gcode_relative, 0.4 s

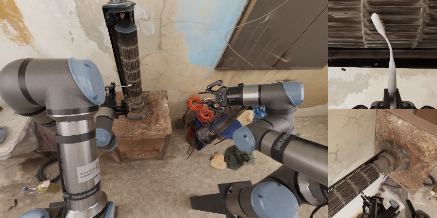R 408 -211 801, 42 69 -59, -76 -9 -65, 40. L 582 205 706, 100 -7 -5, -5 0 -100, 9. Camera 40 34 1303, 53 -12 -84, -10 -99 7

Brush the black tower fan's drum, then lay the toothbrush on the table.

T1 G91 G1 X0.0 Y0.0 Z0.0 A0.0 B0.0 C0.0 S39.6
T2 G91 G1 X-1.1 Y0.3 Z-52.4 A0.0 B0.0 C0.0 S0.3
